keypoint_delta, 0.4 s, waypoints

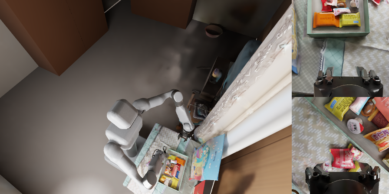R 132 1810 323, 0 100 0, 34 0 -94, 87. L 388 1728 528, -10 98 -17, -92 -2 40, 56. Camera 1858, 0 84 54, 100 0 0

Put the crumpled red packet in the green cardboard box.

R501504497500501504502500495 L500500501495500500504501497
